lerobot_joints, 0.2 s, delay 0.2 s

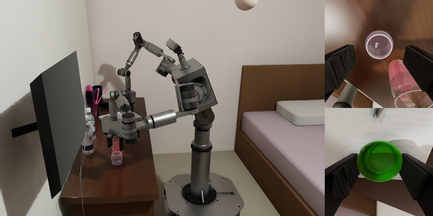R joints 61 29 -69 -103 108 47 17, 504 -457 56, 0 0 -100, 53 -85 0, 57. L joints -14 46 -17 -101 -87 94 -134, 582 256 107, -1 0 -100, 79 -61 -1, 72. Base. Camera 492 1690 848, -11 -93 -34, -99 12 0
{"right_j1.pos": 60.8, "right_j2.pos": 29.3, "right_j3.pos": -68.8, "right_j4.pos": -103.2, "right_j5.pos": 107.8, "right_j6.pos": 46.6, "right_j7.pos": 16.7, "right_grip.pos": 78, "left_j1.pos": -14.2, "left_j2.pos": 46.2, "left_j3.pos": -17.1, "left_j4.pos": -101.5, "left_j5.pos": -86.7, "left_j6.pos": 93.8, "left_j7.pos": -133.5, "left_grip.pos": 100, "forward.pos": 0.0, "left.pos": 0.0, "turn_left.pos": 0.0}

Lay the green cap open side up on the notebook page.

{"right_j1.pos": 58.5, "right_j2.pos": 29.7, "right_j3.pos": -68.2, "right_j4.pos": -103.1, "right_j5.pos": 107.1, "right_j6.pos": 44.7, "right_j7.pos": 16.6, "right_grip.pos": 65, "left_j1.pos": -14.2, "left_j2.pos": 46.2, "left_j3.pos": -17.1, "left_j4.pos": -101.5, "left_j5.pos": -86.7, "left_j6.pos": 93.8, "left_j7.pos": -133.5, "left_grip.pos": 100, "forward.pos": 0.0, "left.pos": 0.0, "turn_left.pos": 0.0}
